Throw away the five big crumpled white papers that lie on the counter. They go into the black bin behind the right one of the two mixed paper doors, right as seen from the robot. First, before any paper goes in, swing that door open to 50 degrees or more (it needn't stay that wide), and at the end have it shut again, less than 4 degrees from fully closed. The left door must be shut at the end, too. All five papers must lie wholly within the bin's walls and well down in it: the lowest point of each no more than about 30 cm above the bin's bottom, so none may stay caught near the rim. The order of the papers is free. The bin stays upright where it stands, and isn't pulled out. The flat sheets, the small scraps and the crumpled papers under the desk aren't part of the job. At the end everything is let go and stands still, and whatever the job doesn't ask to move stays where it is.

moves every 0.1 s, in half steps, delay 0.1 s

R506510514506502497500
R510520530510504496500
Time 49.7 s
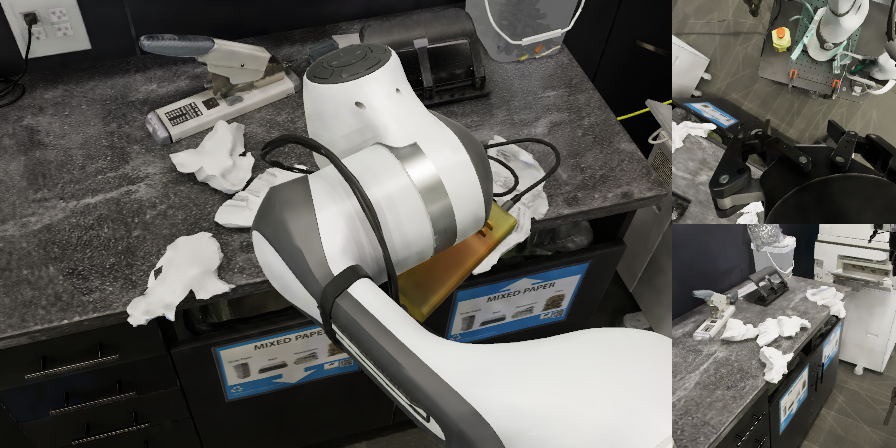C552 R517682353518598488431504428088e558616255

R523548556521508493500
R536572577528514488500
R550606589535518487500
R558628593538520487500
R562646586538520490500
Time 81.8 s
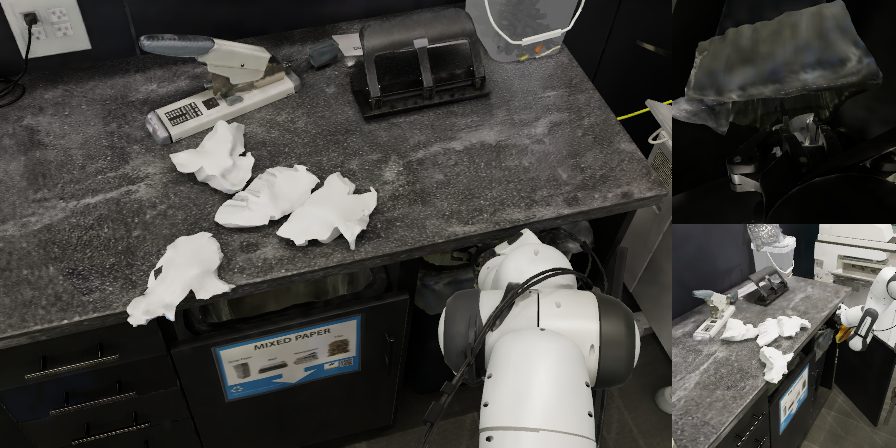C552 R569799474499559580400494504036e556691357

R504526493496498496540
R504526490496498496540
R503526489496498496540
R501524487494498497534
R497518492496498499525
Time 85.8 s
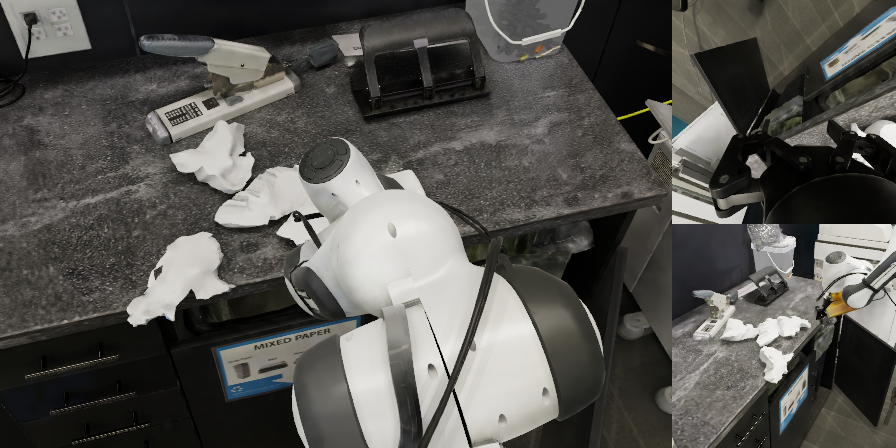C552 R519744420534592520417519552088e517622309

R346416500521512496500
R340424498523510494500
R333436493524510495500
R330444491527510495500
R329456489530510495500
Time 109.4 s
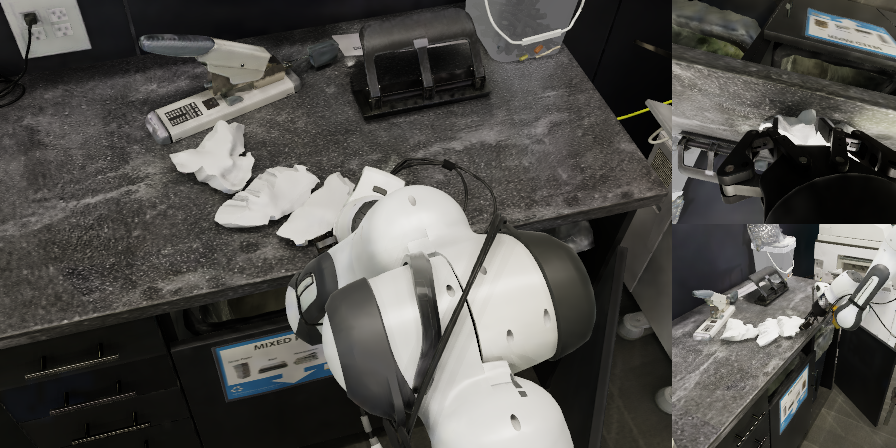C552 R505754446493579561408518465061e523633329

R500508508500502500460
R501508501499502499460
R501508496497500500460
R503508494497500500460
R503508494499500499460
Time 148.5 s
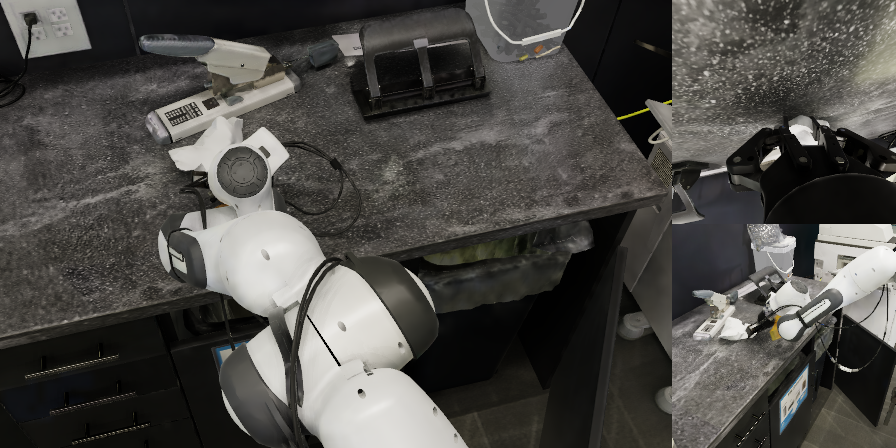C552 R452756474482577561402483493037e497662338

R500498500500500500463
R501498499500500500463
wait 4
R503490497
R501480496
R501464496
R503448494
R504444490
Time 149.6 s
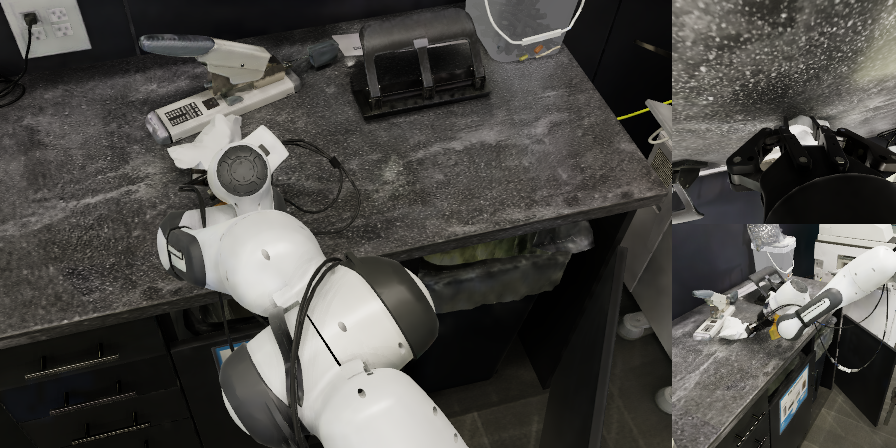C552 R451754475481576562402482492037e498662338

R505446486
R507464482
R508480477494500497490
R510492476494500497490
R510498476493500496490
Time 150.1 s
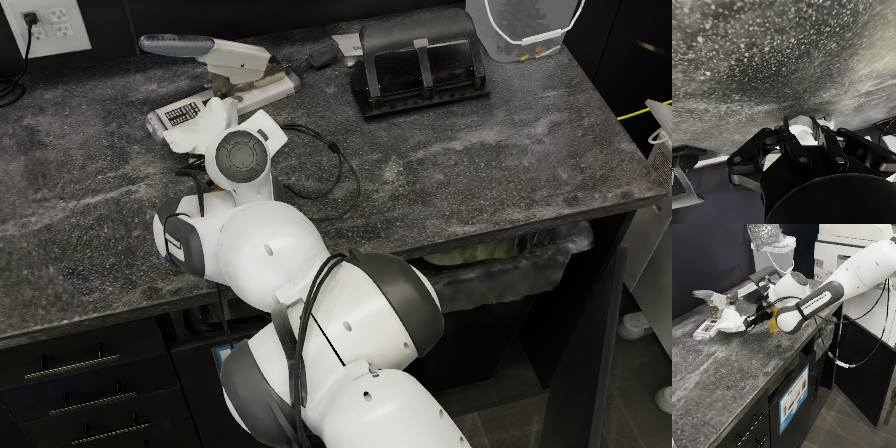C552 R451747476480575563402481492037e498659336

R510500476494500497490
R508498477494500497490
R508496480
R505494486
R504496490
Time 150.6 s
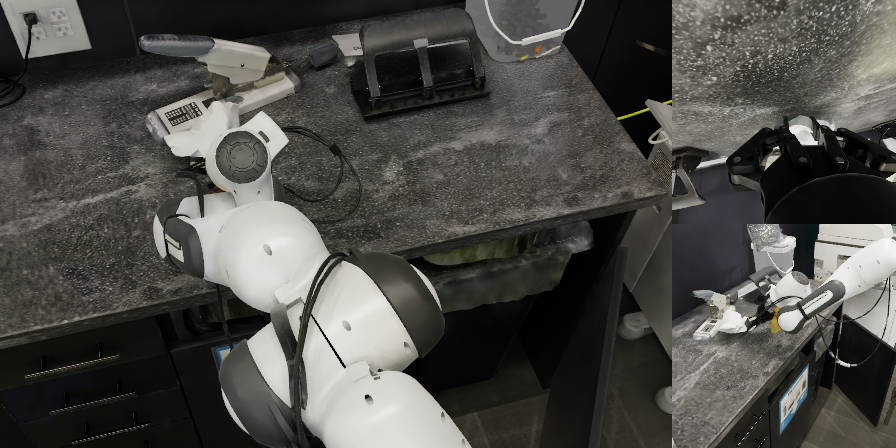C552 R452747473481576562402482492037e498657335

R501498496
hold
R500502503
R499502504
R497502506
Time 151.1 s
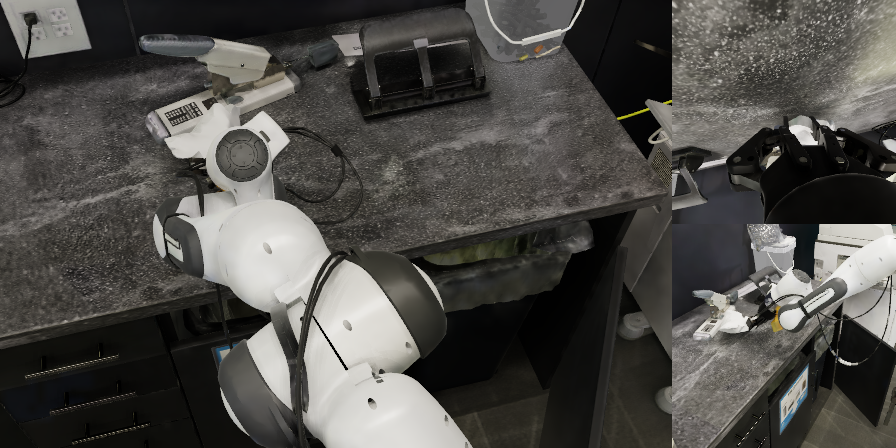C552 R452746472481577561402482492037e498656335

R497502506
R497500506
R497500506
R497502506
R497500506
R497500506
R497500506
R497500506
R497502506
R499502504
R499502504
R500502503
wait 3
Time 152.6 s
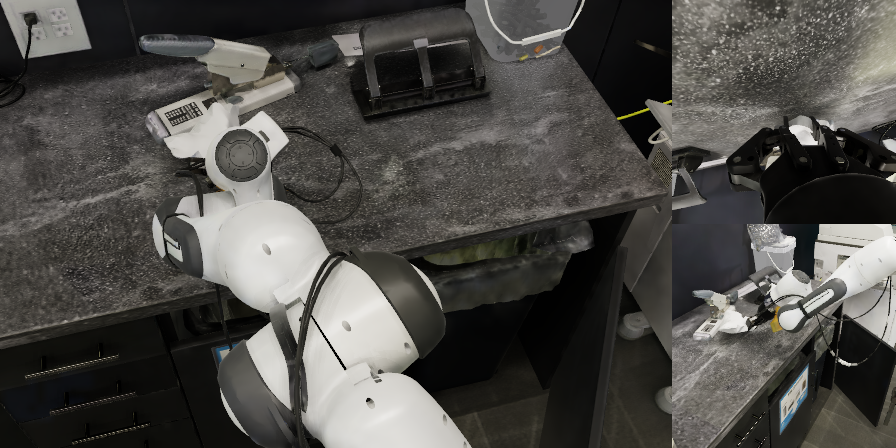C552 R452747473481577561402482492037e498656335

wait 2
R520500497503504500490
R538500493504506501490
R576500479507512501490
R606502463509514503490
R639500440509518503490
R660494422509518506490
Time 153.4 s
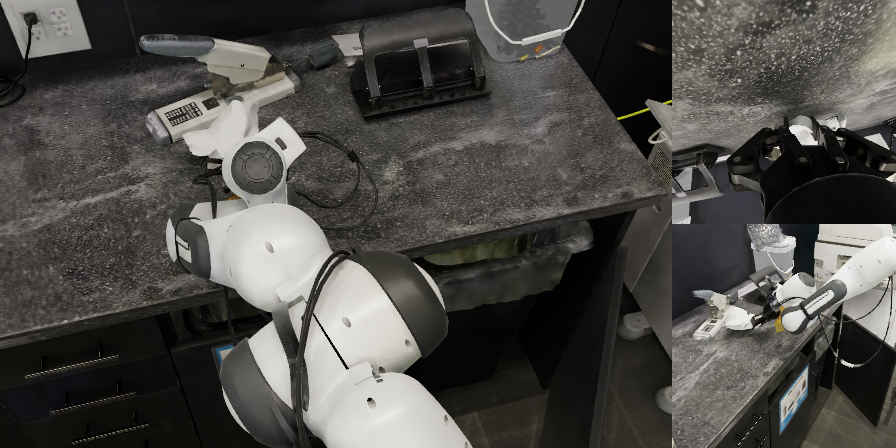C552 R462748474485573567402482497037e500655335

R667486403507518507490
R666480391504518507490
R660474379503516506490
R653470372503514506490
R647470367501512504490
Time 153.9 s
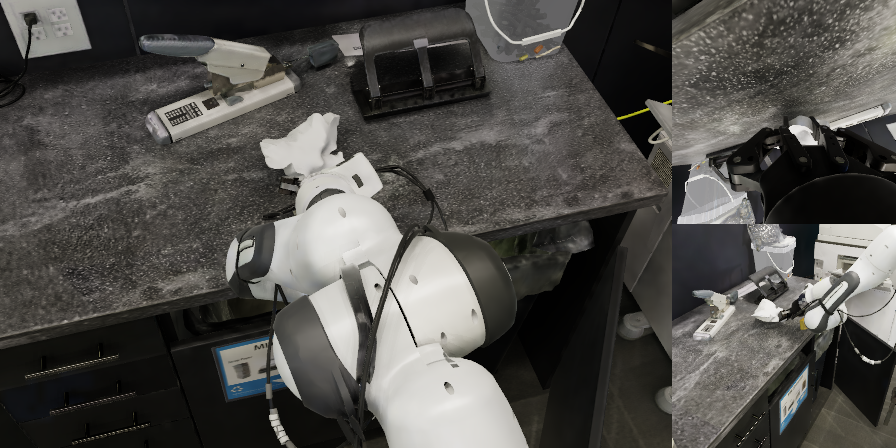C552 R494749464494568573403479511037e514644335

R641470364501510504490e596408442
R638470361500510506490e588414435
R633472359499510507490
R630476353496512510490
R624476353496510510490
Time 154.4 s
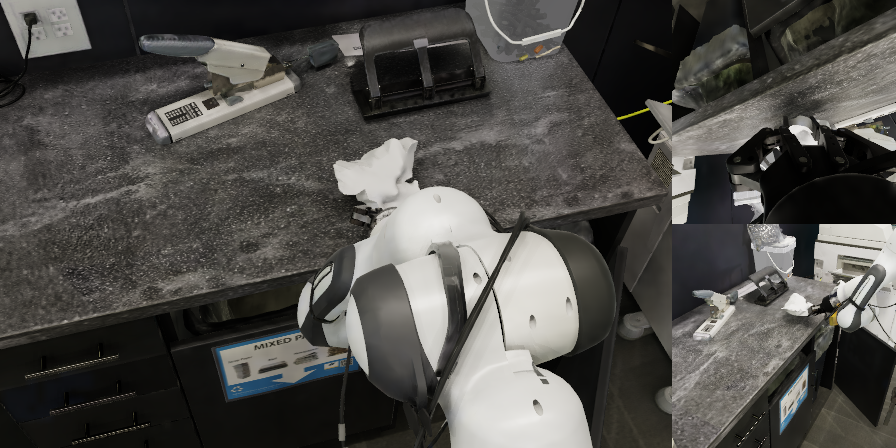C552 R528748444502566575405479521037e531632330

R620480352494510511490
R616482350494510511490
R613492353492510511490
R609498355492510511490
R603514369489510511490
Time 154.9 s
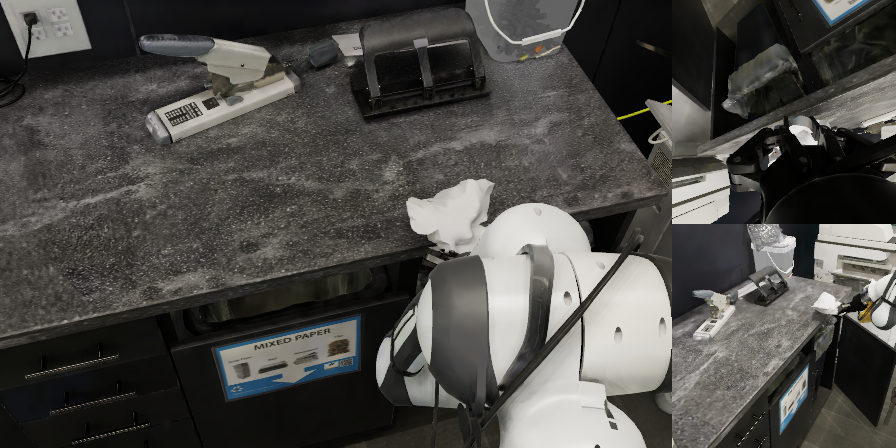C552 R552749424506569572407478529037e543626323

R595528383489508511490
R577550410487508510490
R563566436487508510490
R542592474487506510490
R528618503486504509490
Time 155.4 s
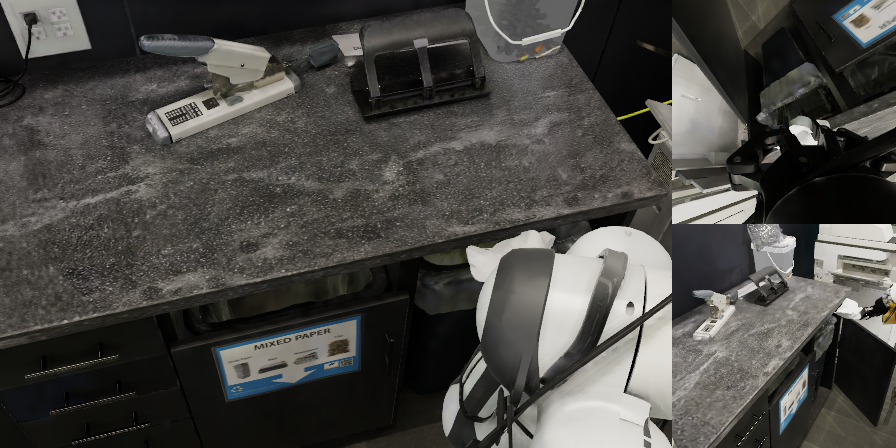C552 R573758406510576564409480537037e554626322

R518636548487502507490
R511648580489500506490
R506638614494498503490
R500624637500496500490
R490600659507494496490
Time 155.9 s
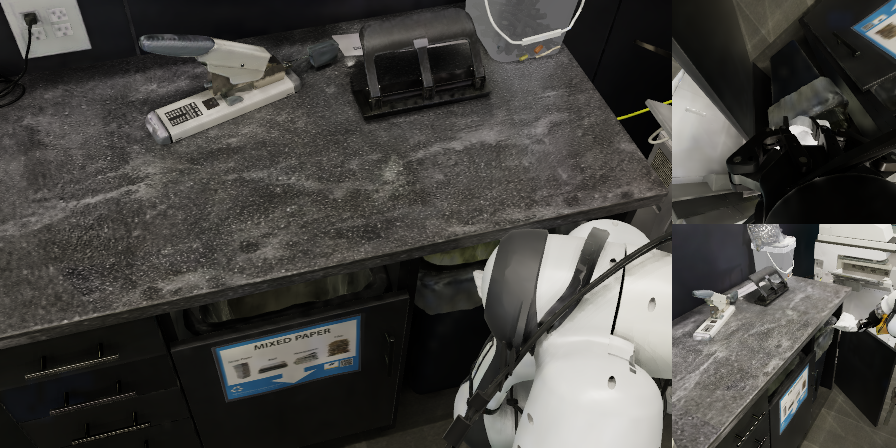C552 R579781414511581558409484539037e558642338

R484582671515490493490
R478564674521488490490
R478554669524486487490
R479546653525486486490
R480538640527488487490
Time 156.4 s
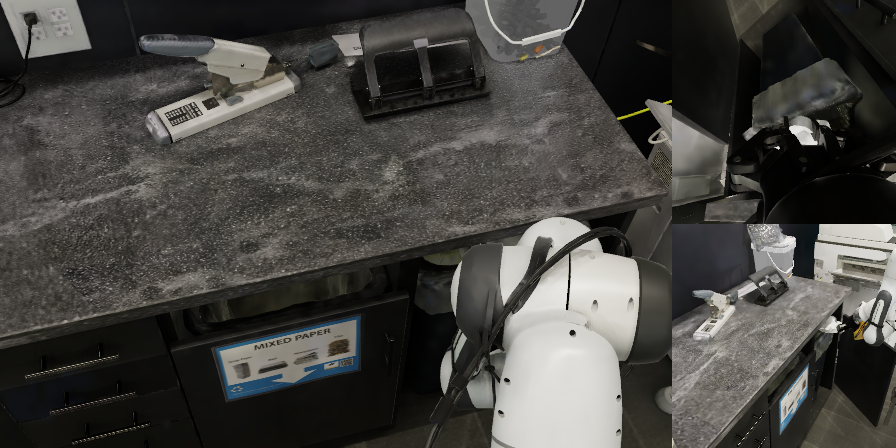C552 R577795445512574566406487531037e555665352

R483532620525488488490e489614531
R484526605525490488490
R485520589523490491490
R484516579521492493490
R482514572520492494490
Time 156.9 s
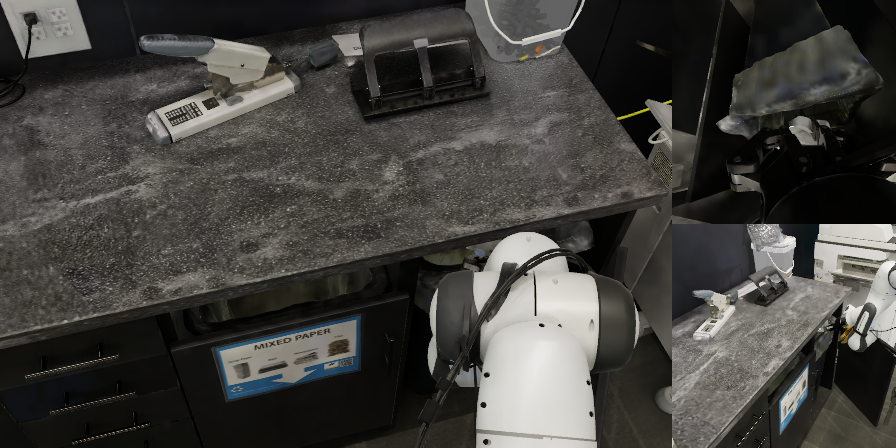C552 R576800463513564575403491524036e552682357

R482512567518492493490
R482512561517494494490
R482510555517494494490
R484508548516494496490
R485506544514494497490
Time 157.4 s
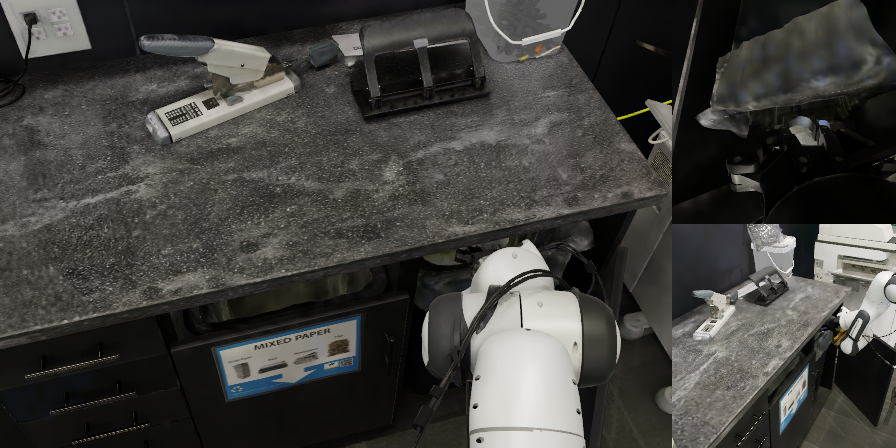C552 R574802473513558581402493520036e551693358

R489504531511496497490
R492500520507498499490
R492500511506498500540
R490498504503498500540
R490496502503498500540
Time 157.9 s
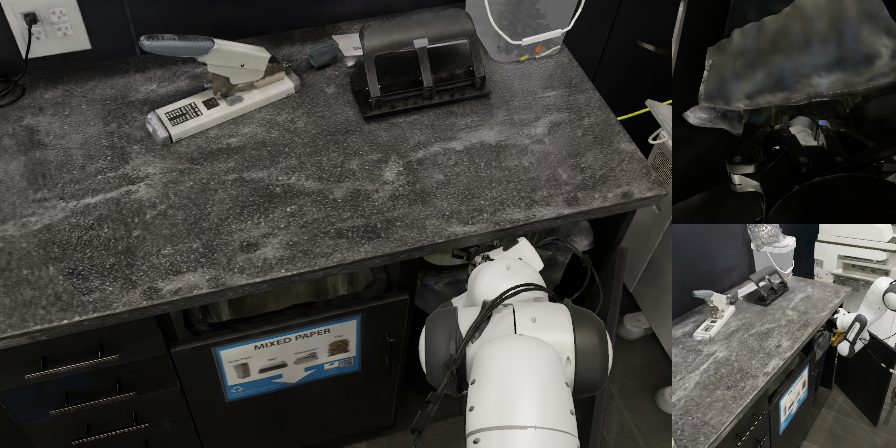C552 R574803477512555583402494519041e551699358

R490498502503498500540
R492498500503498500534
R493500499501500501525
R496500499501500501517
R499500499501500501508
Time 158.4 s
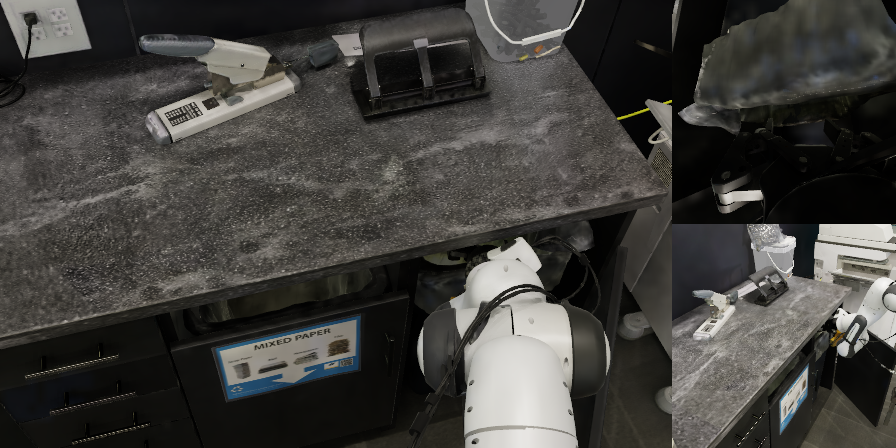C552 R573802477512554583402494518089e551700358

hold
hold
hold
hold
hold
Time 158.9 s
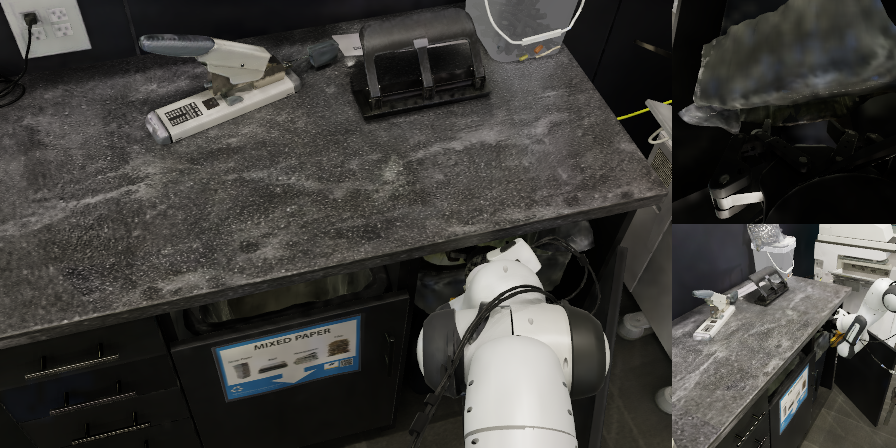C552 R573802477512553584402494518088e551700358

hold
hold
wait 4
R504498487496502496500
R508498474491502494500
R516494446483506486500
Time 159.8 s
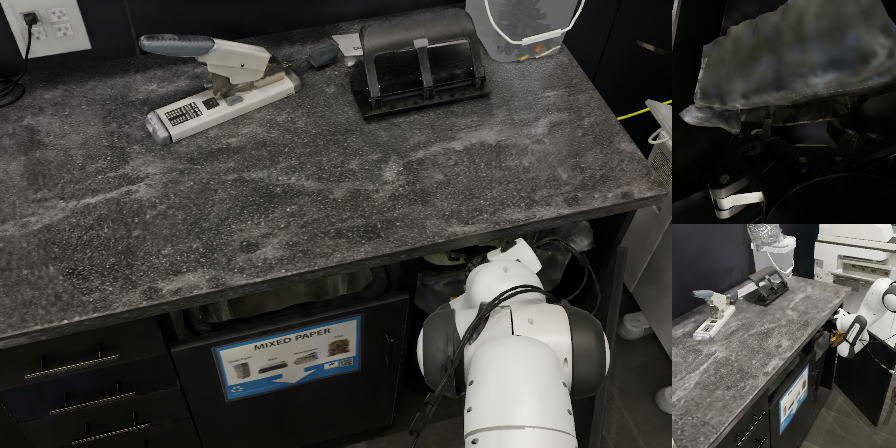C552 R573802477512553584402494518088e550699358

R523490419474510480500
R530480387462512474500
R532470361453512468500
R542458334437510464500
R550446314425508463500
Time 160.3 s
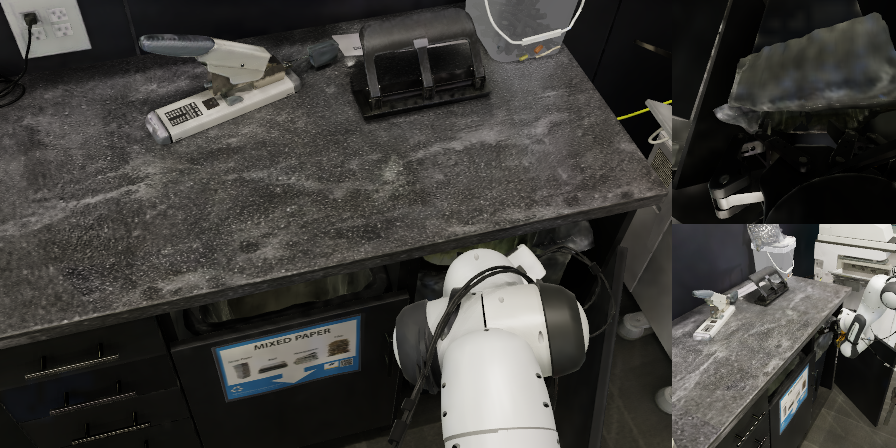C552 R580802463526563573404513524088e540687357

R556428311416500468494
R559414314413494474494
R566402327414482485484
R570396339414470494489
R578396352421460507479
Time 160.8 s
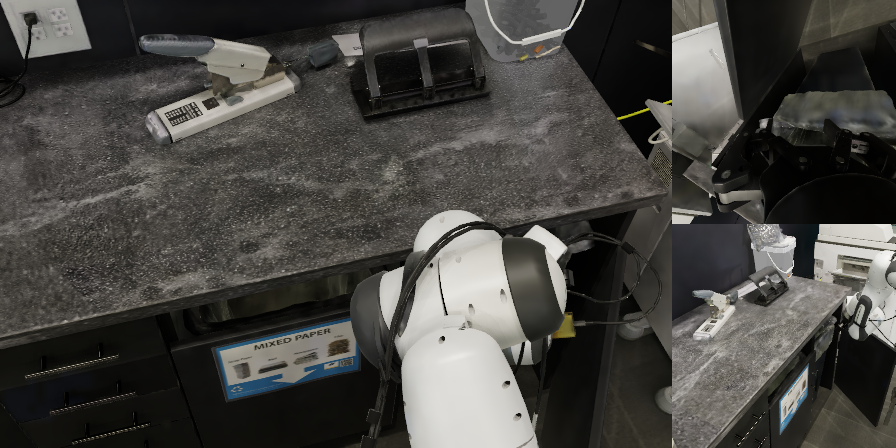C552 R594791442540581542408539511075e532663351

R588394365432454515488
R586406377448450522477
R581416392458448526487
R567440403469448526477
R556460412475450526486
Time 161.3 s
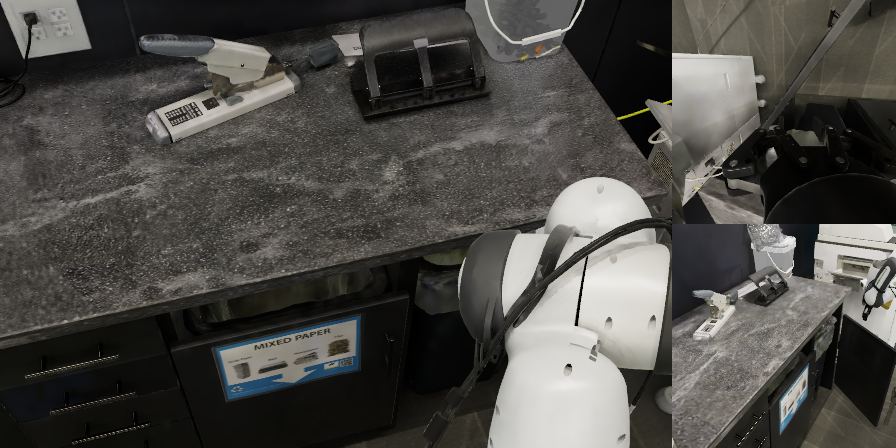C552 R618776419525596516408528473047e557640336

R544488420482450527477
R542508426486450528484
R536532435493450533477
R536550440498450534483
R533580449502450535479
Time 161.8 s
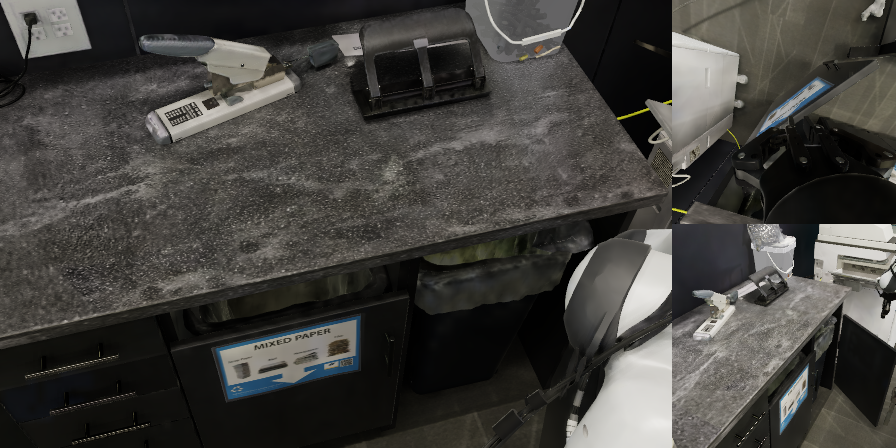C552 R629777405508599512415513449017e576637326

R531604454506448537488
R521630464513448538489
R515646473519448541500
R506642489523454539500
R497632503526460536500
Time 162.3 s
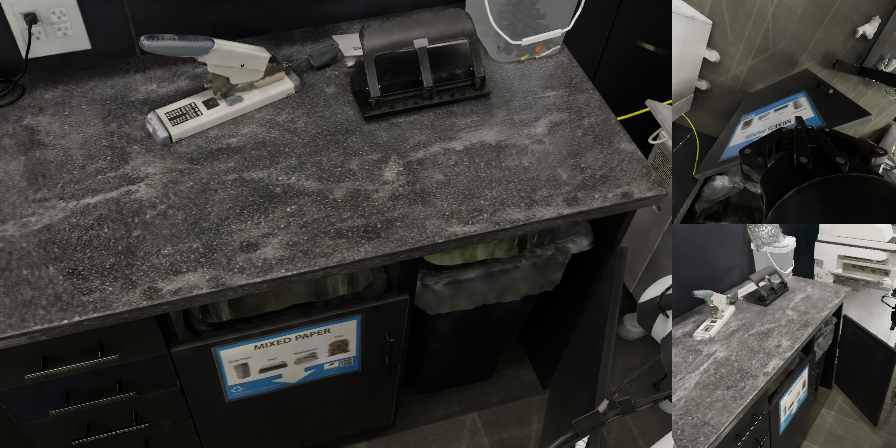C552 R636798392484598513432498427000e596650320

R490604518527470529500
R485580530526476525500
R471542536521486518500
R462514536516494513500
R438494537511504508500e494496506
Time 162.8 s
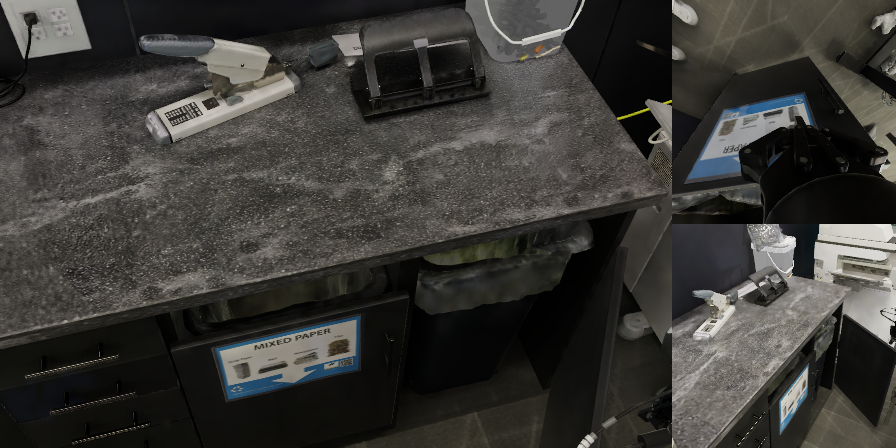C552 R635818390468592520443498418000e611669315

R421484538510510507500e487478510
R394482539509518506500
R373482538507522504500
R363480540504526504500
R362478544503528503500
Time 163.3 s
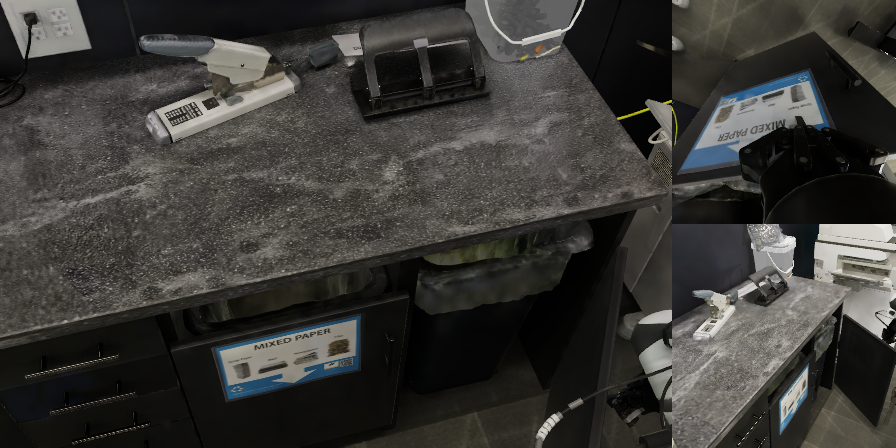C552 R619820400468590530433501426000e609671317

R355476554503528506500
R355476562503528506500
R365478572503530506500
R375482579503532506500
R386486588504532504500
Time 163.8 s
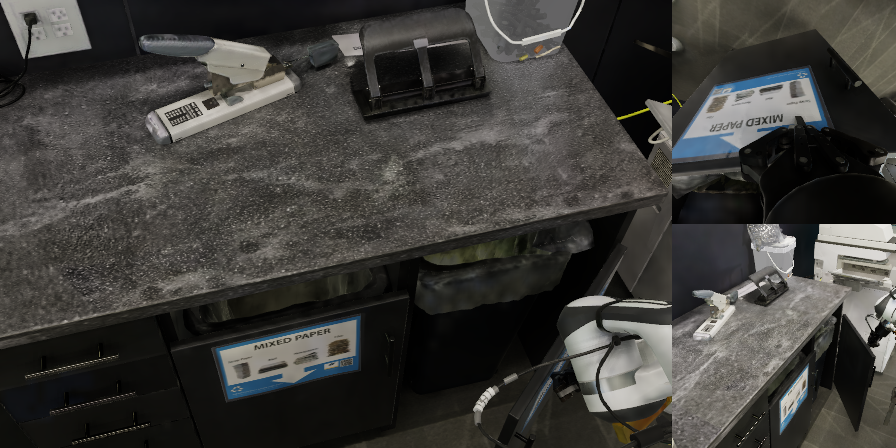C552 R598818411471588538421500439000e606671323

R395490593504532504500
R404492601506532506500
R411494611506532506500
R424496621507532504500
R431498628507534504500
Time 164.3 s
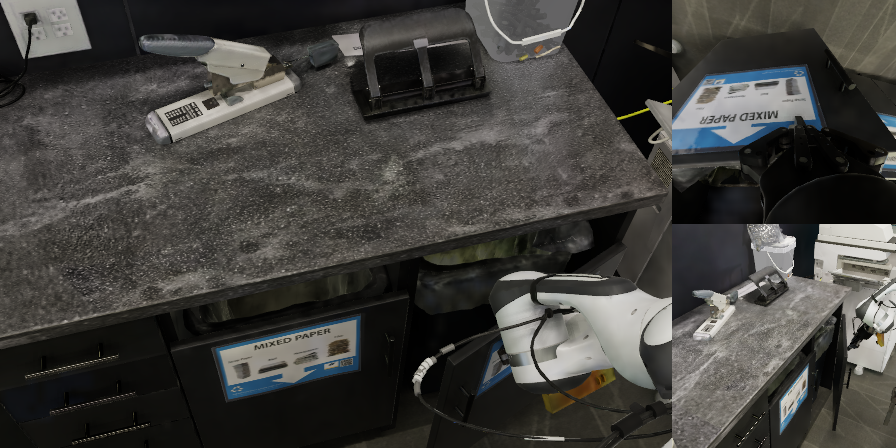C552 R579817427478586545410500456000e598676334

R443498621506530503500
R453498614506528503500
R468498592504522501500
R482500572503518500500
R496500544501512499500
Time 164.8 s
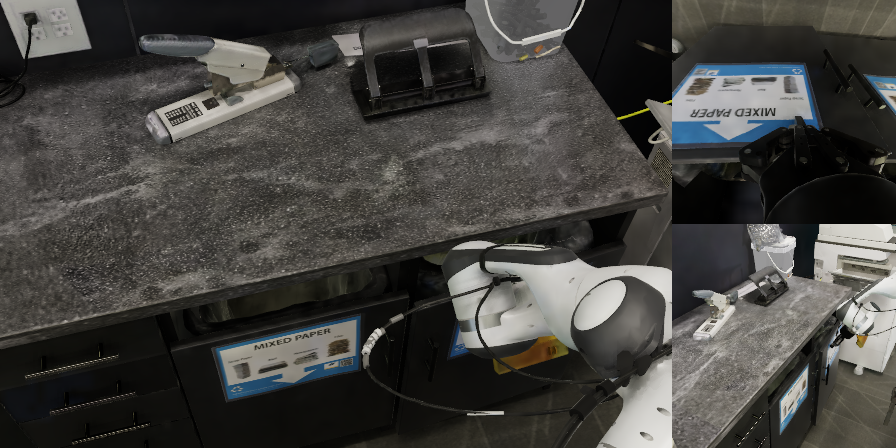C552 R568816448485584552404499473000e585683345

R503500525501508499500
R506500511
R506500506
hold
R500498503
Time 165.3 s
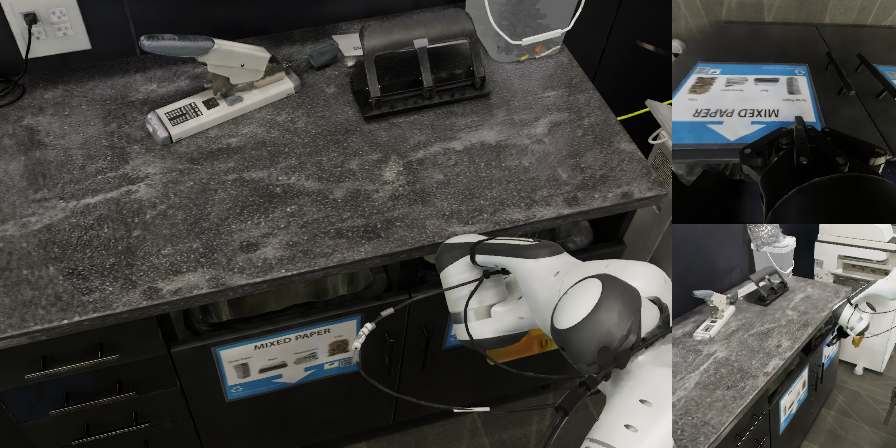C552 R569817450487584553403500476000e582685348

R497496503
R496496501
R496496501
R497498500
hold
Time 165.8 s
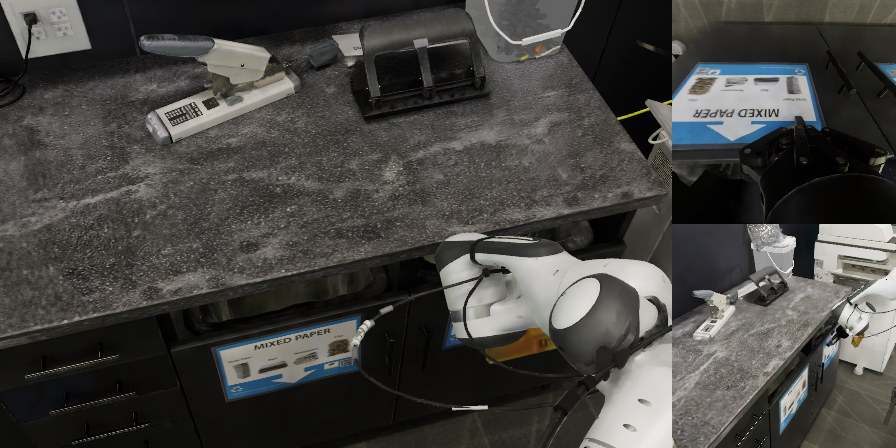C552 R568817451487584553403499477000e582685348

hold
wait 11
R501488484
R505478472
R512456445499498501520
R516434421500498503520
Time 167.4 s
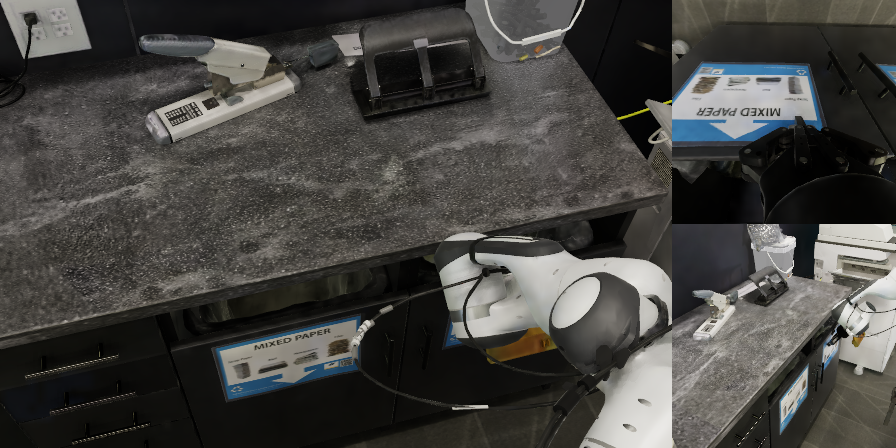C552 R569816450488584553403501477002e583683347

R519414398499498504540
R520400385499496504538
R516402387500496503540
R510404392500494503540
R502420412501494501540
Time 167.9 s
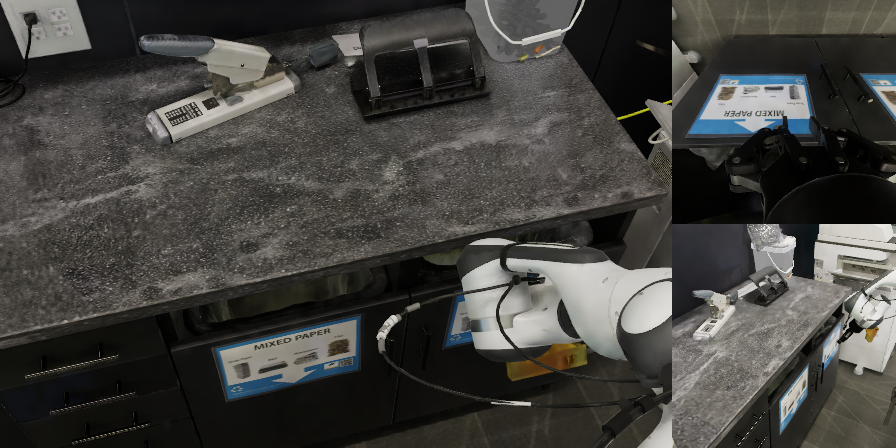C552 R576802432489585552402500478048e594671335

R498434434501494501540
R493452462504496501531
R490466485504496501522
R489474500506496500513e503484486
R492478509506496500500
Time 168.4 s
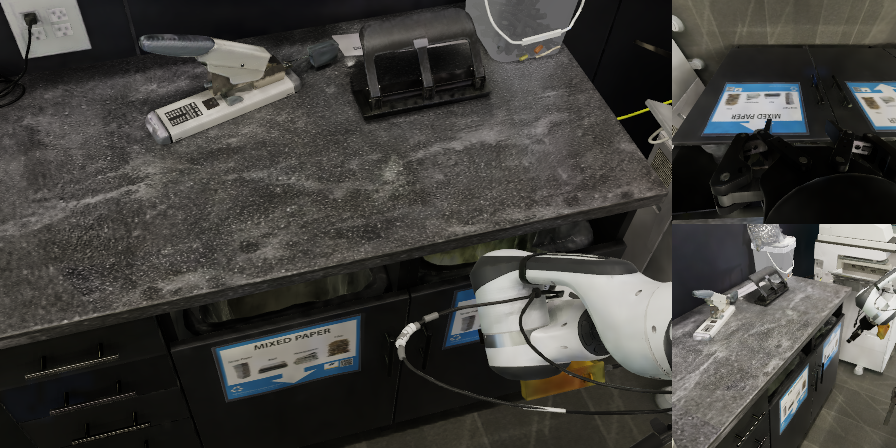C552 R576797423488585550403499477086e599663328

R494478511506498500500
R497480511
R500482508
R500486506
R501492501
